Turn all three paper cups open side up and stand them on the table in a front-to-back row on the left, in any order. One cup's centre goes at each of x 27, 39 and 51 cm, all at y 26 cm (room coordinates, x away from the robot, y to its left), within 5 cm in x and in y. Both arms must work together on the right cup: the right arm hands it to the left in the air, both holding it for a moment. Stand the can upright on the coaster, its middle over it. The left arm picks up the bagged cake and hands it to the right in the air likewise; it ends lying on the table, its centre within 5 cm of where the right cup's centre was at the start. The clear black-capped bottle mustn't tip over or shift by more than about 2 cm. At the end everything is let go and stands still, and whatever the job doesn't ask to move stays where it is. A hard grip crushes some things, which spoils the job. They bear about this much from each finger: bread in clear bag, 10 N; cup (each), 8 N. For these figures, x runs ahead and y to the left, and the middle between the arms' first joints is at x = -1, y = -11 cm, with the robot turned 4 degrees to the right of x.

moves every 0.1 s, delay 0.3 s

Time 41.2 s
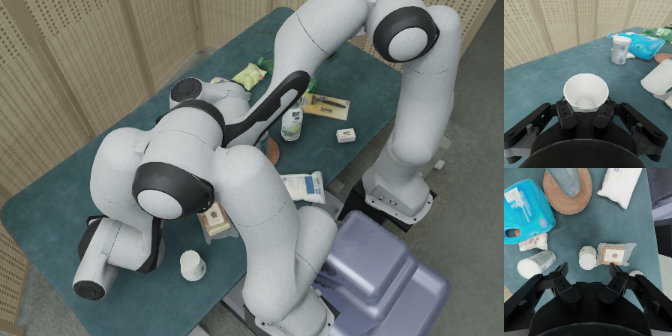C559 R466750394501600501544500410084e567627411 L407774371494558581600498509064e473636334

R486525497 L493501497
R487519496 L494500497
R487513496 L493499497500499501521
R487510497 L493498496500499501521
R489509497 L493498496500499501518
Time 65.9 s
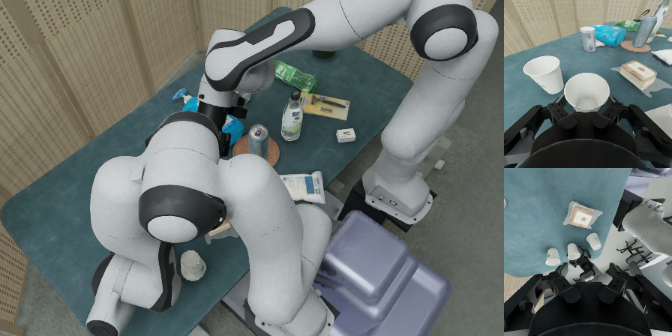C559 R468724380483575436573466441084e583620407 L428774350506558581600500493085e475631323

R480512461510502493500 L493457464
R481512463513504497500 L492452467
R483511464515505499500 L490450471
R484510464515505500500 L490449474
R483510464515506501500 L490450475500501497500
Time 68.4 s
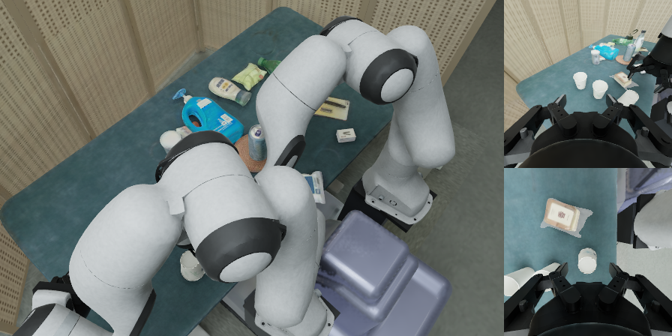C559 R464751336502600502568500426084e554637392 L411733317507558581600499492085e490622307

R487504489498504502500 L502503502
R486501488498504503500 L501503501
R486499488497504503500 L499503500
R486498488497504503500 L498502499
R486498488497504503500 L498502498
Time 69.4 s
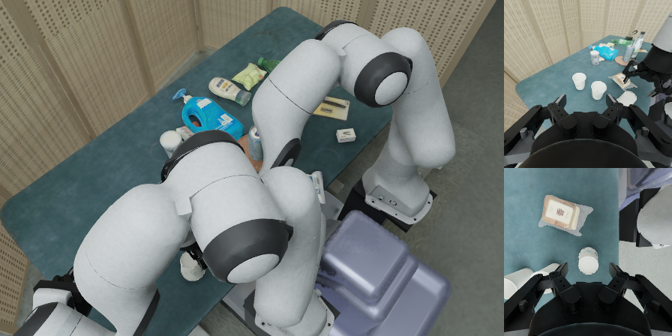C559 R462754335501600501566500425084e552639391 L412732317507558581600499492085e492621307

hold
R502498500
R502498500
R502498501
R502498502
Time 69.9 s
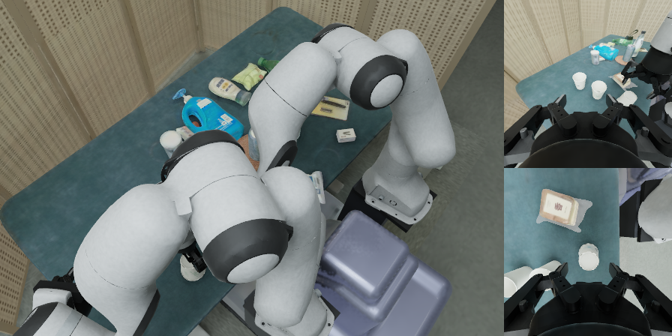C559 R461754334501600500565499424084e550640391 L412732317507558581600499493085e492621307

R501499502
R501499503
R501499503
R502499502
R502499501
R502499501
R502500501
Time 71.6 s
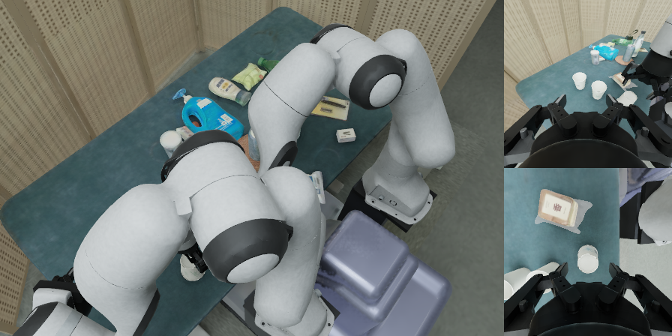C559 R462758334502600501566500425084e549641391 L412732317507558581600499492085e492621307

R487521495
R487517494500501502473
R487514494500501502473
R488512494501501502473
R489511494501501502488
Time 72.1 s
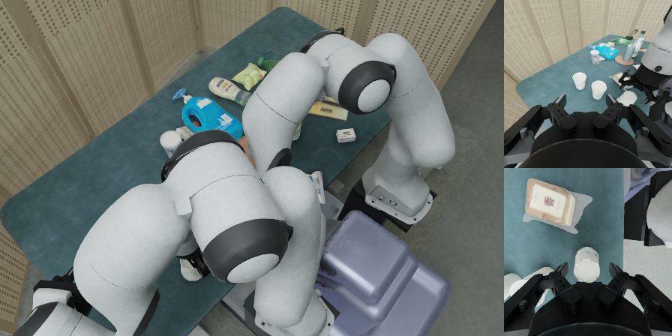C559 R462766334502600500566498425084e546645391 L412732317507558581600499492085e492621307

R489511494
R489511494
R489512495
R489513496
R489515496
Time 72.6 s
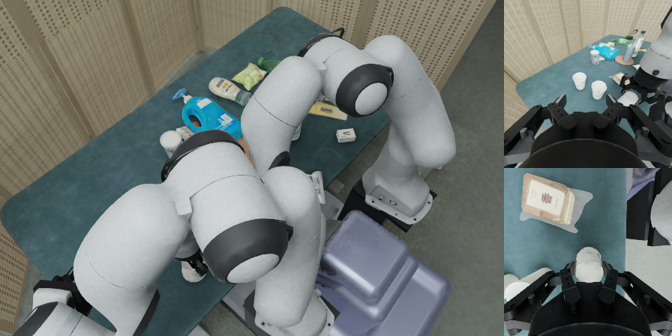C559 R462768333502600501566499425057e545646391 L412732317507558581600499492085e492621307

R489516495
R489520495
R489523495
R489527495
R489532495
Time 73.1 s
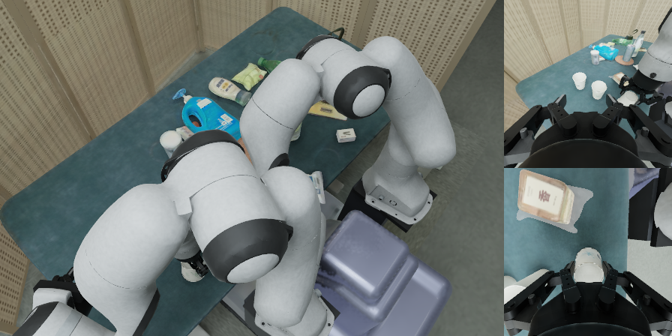C559 R462770334502600501566499425057e545647390 L412732317507558581600499492085e492621307

R489532495
R489531495
R489517495
R489504495
R489491495
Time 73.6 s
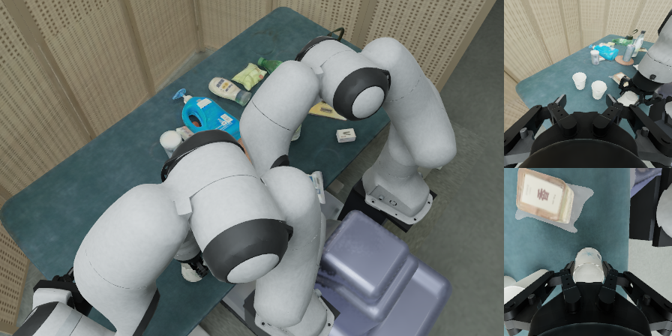C559 R462771333501600501566500425057e544647390 L412732317507558581600499492085e492621307

R489479495
R491475499498501500500
R495473503
R499472514495501499500
R502471524493500499500
R506471533491499499500
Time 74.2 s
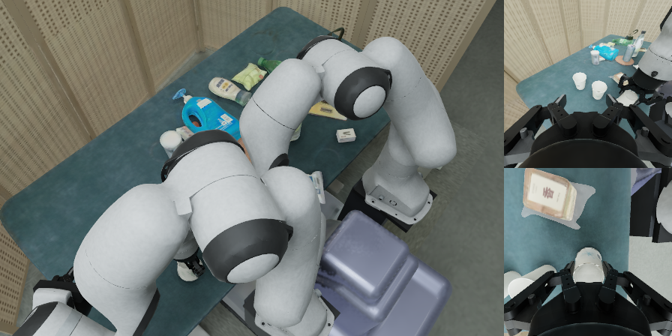C559 R459766333499600501565502424057e546646391 L411732317507558581600499492085e492621307

R508470539490499500500
R509471537490499501500
R509471536490499502500
R510470535490499502500
R509469535489499502500
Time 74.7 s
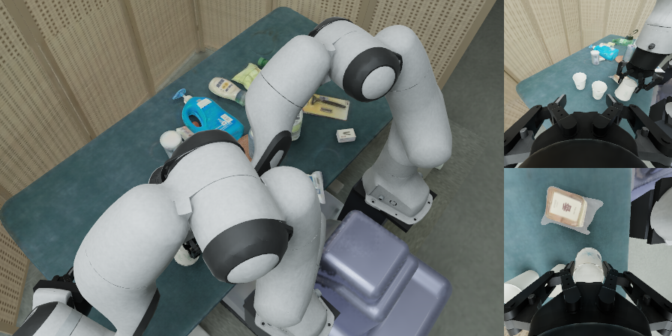C559 R458756345499600493565496424057e551639398 L411732317507558581600499492085e492621307

R508476526491499502500
R507476527492499503500
R506476527491499503500
R506473530490499503500
R505477524492499503500
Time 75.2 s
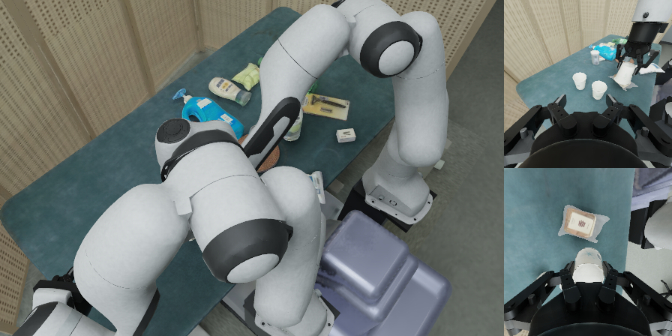C559 R460746358497599484565489425057e560631406 L411732317507558581600499492085e492621307

R504475527492499503500
R505474528491499503500
R506470531490499503500
R505476525492499502500
R505475527493499502500 L505497509501499495500
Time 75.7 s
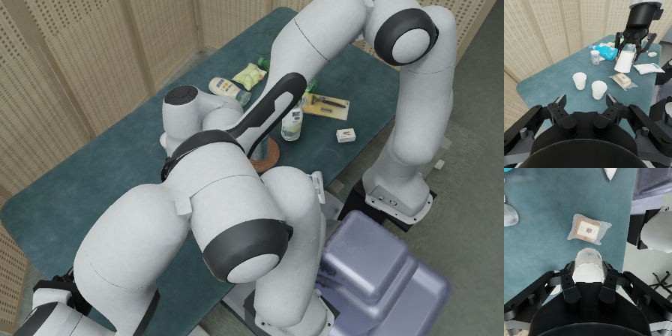C559 R460739369494596474565484426057e567627409 L411732317506558581600499492085e492621307

R505474526492499502500e520490495 L510494517502497490500
R505477520492498502500 L511494518503497489500
R504478521492499505500 L519489528504496484500
R502479521492500507500 L525485536505494480500
R502483516493501507500 L524485533505495482500
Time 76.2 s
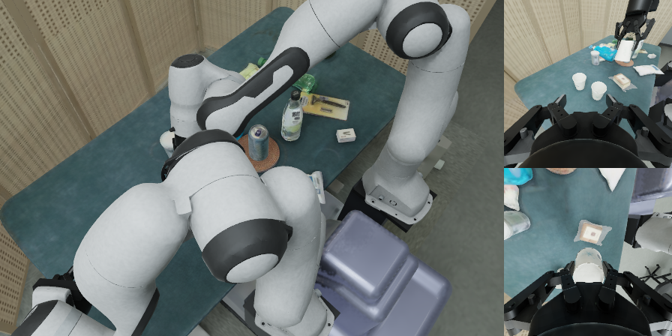C559 R461731381493594466566479428057e574624410 L412732319508557581600495494085e493621307

R502484517492502512500 L526482537505494480500
R502483517491504516500 L529480539506493478500
R501486515493504516500 L525482533505494481500
R503486519494505517500 L527482536505494480500
R502484519493506519500 L529481538506494478500
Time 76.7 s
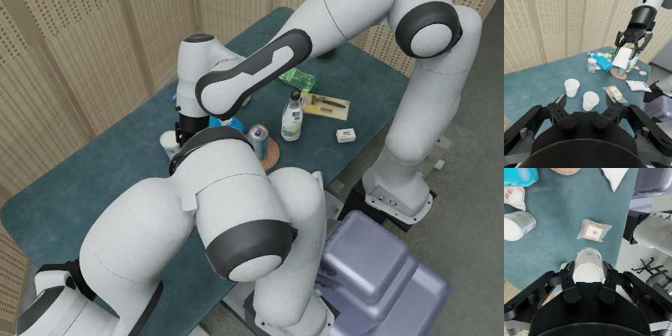C559 R461726387484589457566477429057e579621409 L418729330515551585596474499085e495620307

R501485515494505517500 L526484533505495481500
R501485519494506518500 L528483535505495480500
R500483520493506520500 L529482538505494478500
R499485518495505517500 L526483532505495481500
R500484521495506518500 L528482535505494480500
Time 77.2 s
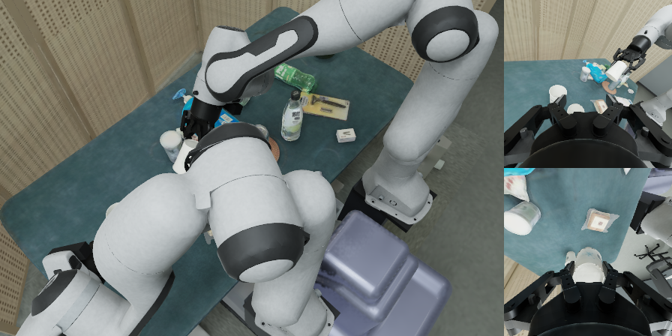C559 R462722392465579450565483426057e586619405 L424725342519543588588453504085e500619307

R498482522493507520500 L530481537506494478500
R498483518494506517500 L527483532505495481500
R500483521494506518500 L529482535505495479500
R499481521492506520500 L530481537505494477500
R499481517493504518500 L526483531504495480500
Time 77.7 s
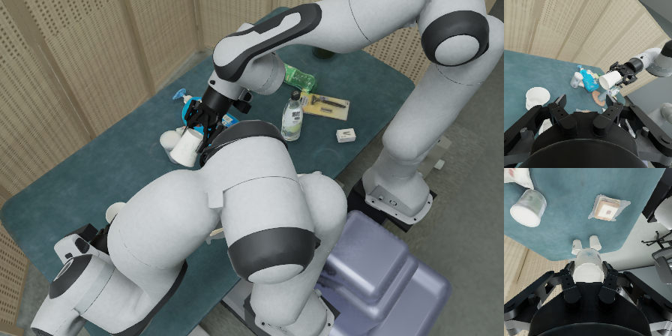C559 R461719399446565447563489423057e590618402 L431720354521534592575434507085e504618307

R500481519493505519500 L529483534505495480500
R499479521492506520500 L529482536505495478500
R498480517493506518500 L526485531504496481500
R499480520493506519500 L528485533504496480500
R498478521492507521500 L529484536504494478500
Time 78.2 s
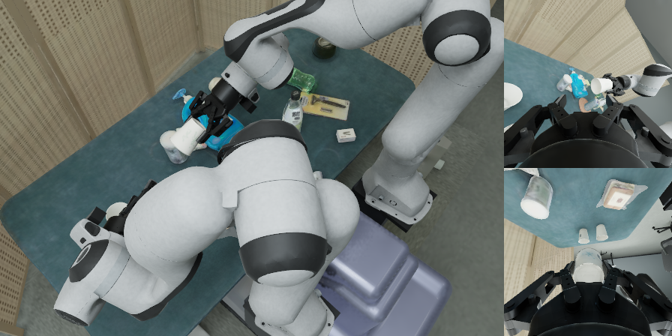C559 R461716405432548445560493420057e592617403 L438715365521523595557418507085e509617306

R498479518494506518500 L525487530503495481500
R498480522494507519500 L528486533503495480500
R497479524493508521500 L529485535503495478500
R497481520494507519500 L525487529503495481500
R497484522493507519500 L527487532503496480500
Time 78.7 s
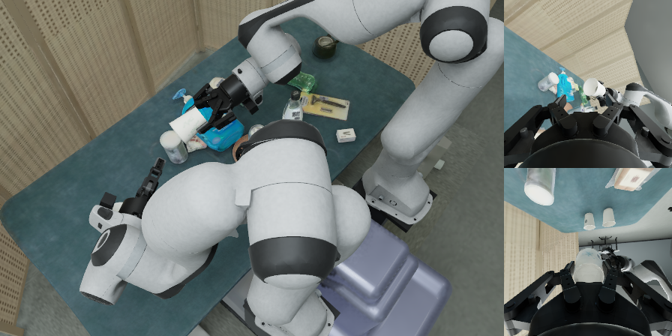C559 R461712410421529446556496417057e592617404 L444711377519513597537407505085e514616305

R495485524493508520500 L528486535503495478500
R493487522494507517500 L524488529503496481500
R493493518496506512500 L525489534502497483500
R492496514498505508500 L524490536502497485500
R492496511499504506500 L521491533501498488500
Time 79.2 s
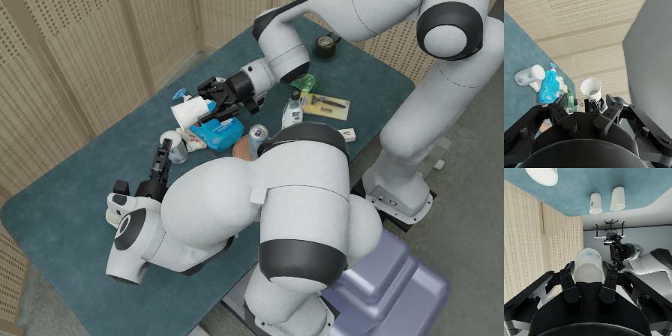C559 R462706415415508449552499414057e592617406 L451707390514504599513401502085e519616304

R492495509500504506500 L520493533501500491500
R492495510500504506500 L517494529500501494500
R493497508500503504500 L514495526500501496500
R494499506500502502500 L512496523499501496500
R495500502 L509496519499501497500
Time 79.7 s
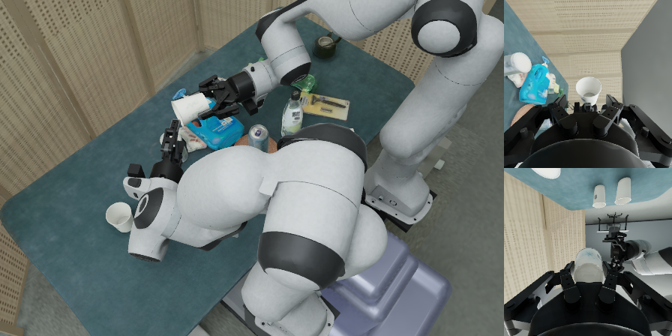C559 R462705417413503451549500413057e591618408 L455705402511500599503400500085e521616304

R495499500 L507497517500501497500
R496499498 L506497515500501497500
R498499498 L506498514500501497500
L505499514499501497500
L505500515499502498500
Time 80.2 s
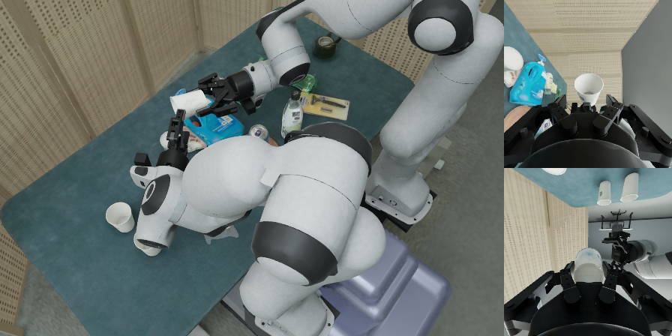C559 R461705419412501452548501412057e590618410 L457704408511500599502400499085e521616305

L505500515499502498500
L504501512499502498500
L503502509499501497500
L503503507499501497500
L503503506499501497500
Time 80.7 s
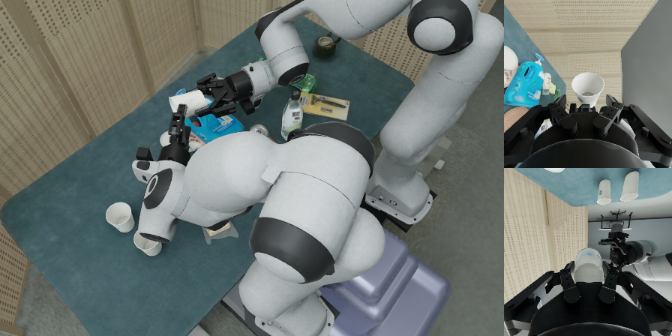C559 R460705419412501452548501412057e590618410 L458703411511500599502400499085e521616306

L503503506499502497500
L503503506499502497500
L503502506499501497500
L501502504
L500501502
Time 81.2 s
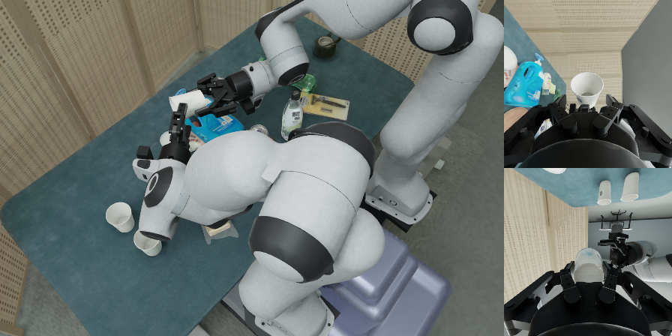C559 R460705419412501452548501412057e590618410 L459704412511500599501400500085e521616306

hold
L498499499
L498499498
L499499498
hold
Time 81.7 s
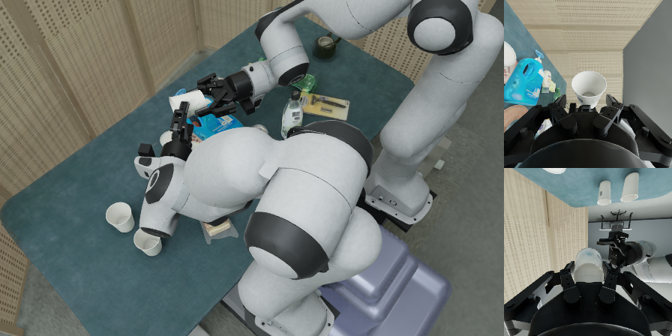C559 R460705419412501452548501412057e590618410 L459704413512501599499400501085e520616307

hold
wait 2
L504497511
L507495523
L508496527
L507498526
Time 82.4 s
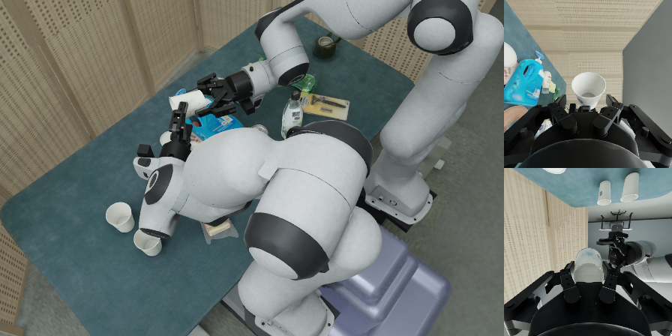C559 R460705419412501452548501412057e590618410 L459704413511500599499400500085e520616307

L504501517
L500503509
L498504504499500501479
L498503503499500502479
L499502503499500502482
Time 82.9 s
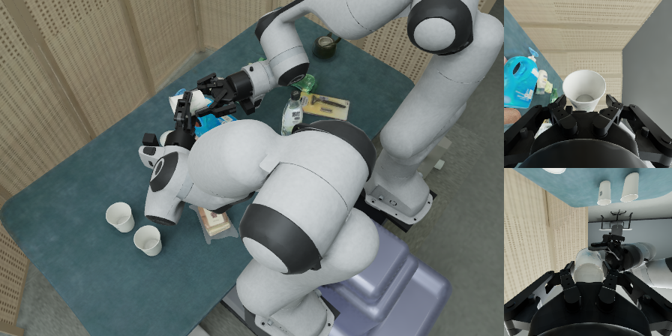C559 R460705419412501452548501412057e590618410 L461702420512500599498400500085e520616308

L499502502
L499501502
hold
L498501499
L499501498
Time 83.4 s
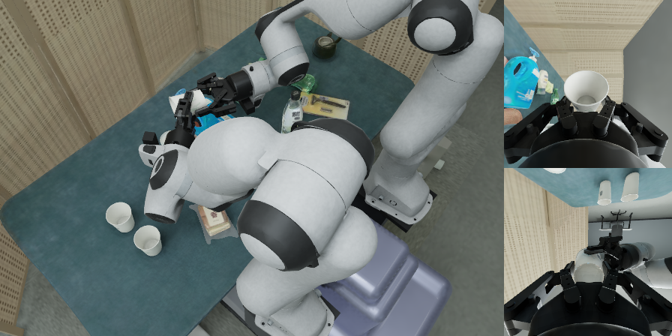C559 R460705419412501452548501412057e590618410 L461703421512501599499400501064e519616309

hold
hold
hold
L500500499
L498500498
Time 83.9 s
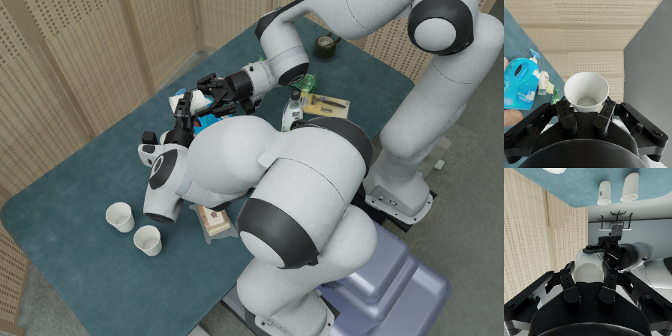C559 R460705419412501452548501412057e590618410 L460703421512501599500400501064e519616309

L496500497
L495500496
L493500495
L491500494
R500499501500500501527 L484499490
R500499501500500501527 L477499486
R500499501500500501527 L471502476500502502500
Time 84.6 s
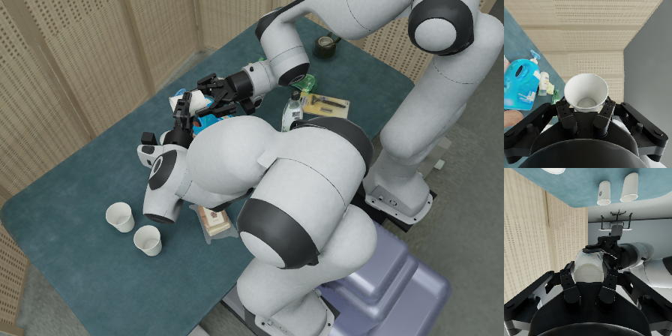C559 R460705418412501452548501412057e590618410 L460703420511501599500400501064e518616309

R500499501500500501514 L472505468500504505500
R505501507502494498500 L483510460500507510500
R510503512504488496500 L494514456499509515500
R511503514504487496500 L502513463499509514500
R511501520505485496500 L507512462499510515500
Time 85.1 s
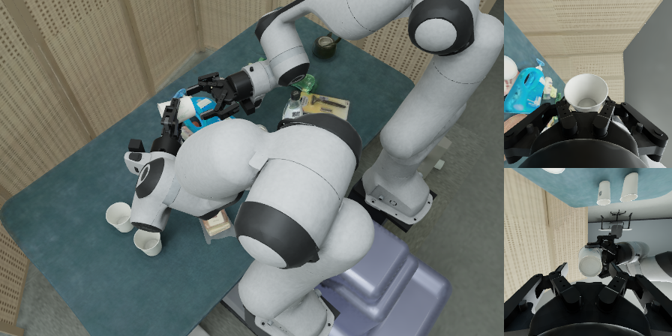C559 R461705418412502452548501412084e590618410 L451705413511502599505400502064e516616310

R511503520506483495500 L511513460499511517500
R508504516505484495500 L511511463499510515500
R507506518505483494500 L510512459499509516500
R507510518505481494500 L512513456499509517500
R505511517504483495500 L512512461499509515500
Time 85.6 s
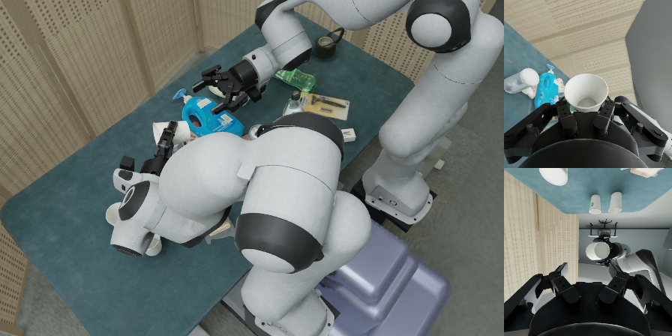C559 R467705423423512438563504422084e591618412 L450710399518509598527404504064e514616309

R505513521504482495500 L513512458499509515500
R507515522504481494500 L513513456499510517500
R506514521503483494500 L513511461499509515500
R506513523504482494500 L512511458499509515500
R508514523504481493500 L513512456499510516500
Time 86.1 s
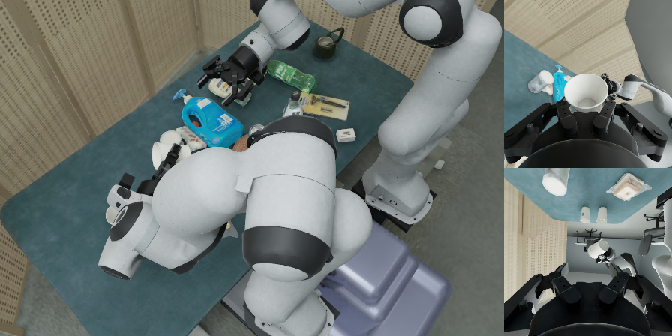C559 R472706427438523425578505437084e590619416 L451716385524517596548412504064e514616307

R506513521504483494500 L513510461499509514500
R508515525506485494500 L512511458499509516500
R512517528509486494500 L513512456498510517500
R512517526509489494500 L513510461499509515500
R515517529511489494500 L511510459499509516500
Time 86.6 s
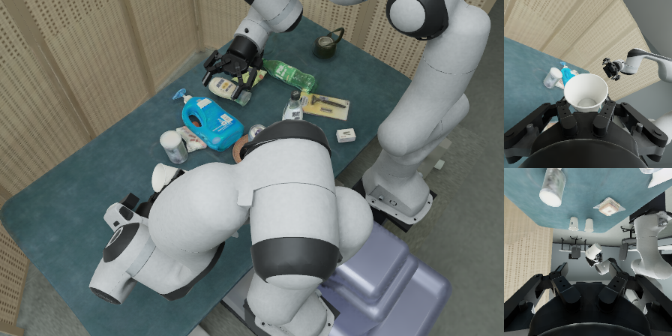C559 R477708433455534417588503453084e587621423 L452722371527525593566425501064e514616305

R518519531513488493500 L511511457498509517500
R516517529511489494500 L511510461498508515500
R517518531512489493500 L510512459498508516500
R518520533513488493500 L509514457497509518500
R516519530511489493500 L508513461497508516500
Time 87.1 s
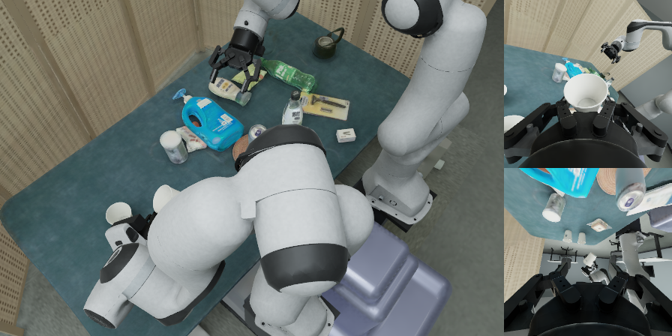C559 R483712441468550419594503465084e586622425 L454728357529533590581441496064e515616303

R513518527510491494500 L506519462496508517500
R512518526509491494500 L504525462496509518500
R509517522507492495500 L504525468496508516500
R505514518504494496500 L503533470496508516500
R501512514502496497500 L501540472496509517500
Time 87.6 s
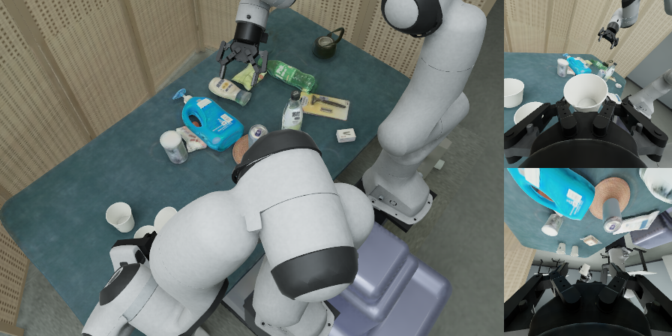C559 R490716448480564426597502476084e586622425 L455734344527542587591461490064e514616302

R499512511501497498500 L502538476496509514500
R499511510500497498500 L501542479496509515500
R498511510500497498500 L497544481496509516500
R498511510500497498500 L494539485497507514500
R498510509 L494541488497506512500
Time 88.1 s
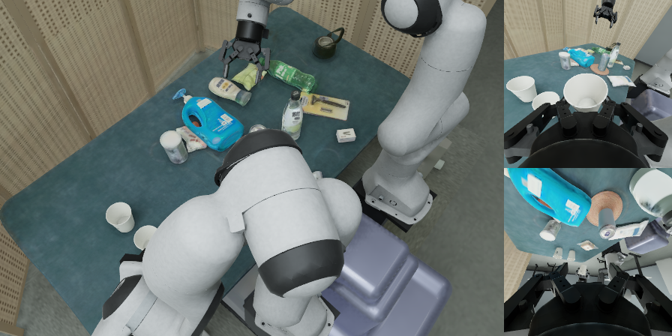C559 R492716450483567428598501478084e586622426 L455745336524550583597482483064e508617303

R498508506 L494545490497506510500
R498504503 L495540493497505508500
L497540496497504504500
R500497498 L497540498498503501500
R501496498 L498534499
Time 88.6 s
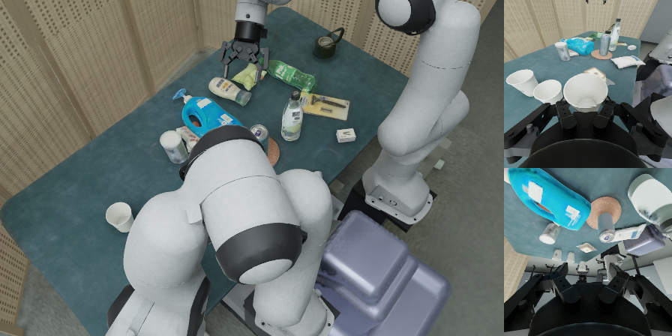C559 R491720453486567427598499480084e584624429 L453760332519556581597499477064e495621308

R502497498 L498529498
R503498499 L498521497
R504498499 L497515497
R504498499 L497510498
R503498498 L497507499
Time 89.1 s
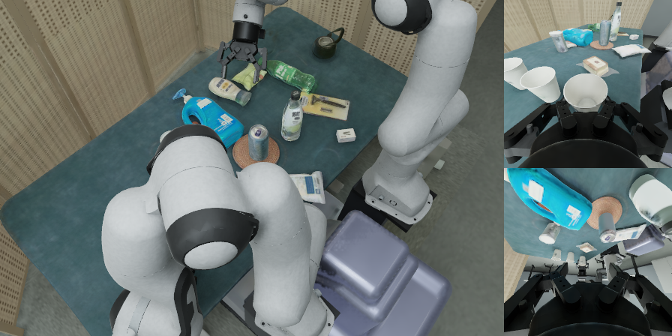C559 R490720453486567427598499481084e583625430 L453771332521557579597499475064e481626313

R503499498 L497504499
R503500498 L497502499
R503501498 L497501499500500501521
R503502498 L498501499500500501521
R502502499 L498501498500500500518
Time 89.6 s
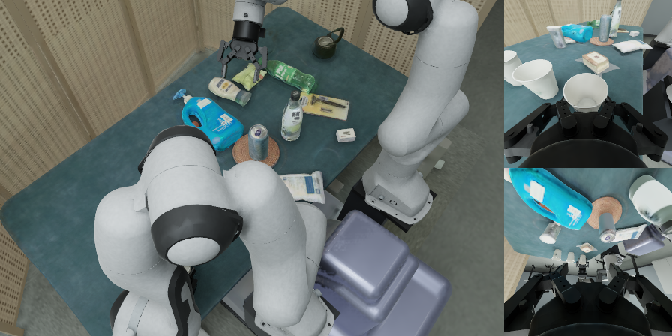C559 R491719453486567427598500481084e583624429 L453774332521558579597499475064e477629315

L498501498500500500505
L497497494
R498500502 L497493489
R498500502 L496484481
R498500501 L495477473
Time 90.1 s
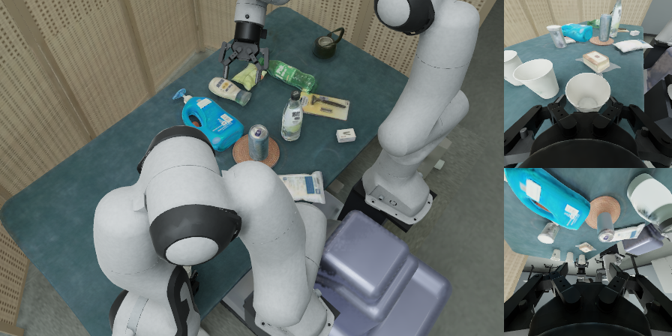C559 R492719452487567427598499481084e584624429 L452775331521558579597500475085e477629314

R498500501 L497464470
L497454472
L498450478
L499450487
L502455493
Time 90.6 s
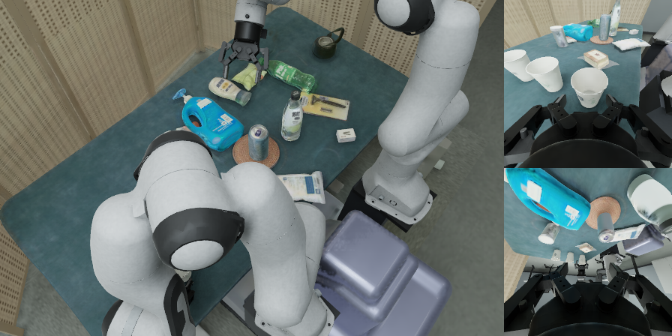C559 R491719453486567427598499481084e584624429 L449770323521558579597501474085e479628312

L505461496
L508468498
L510473499
L511477499
L512479499
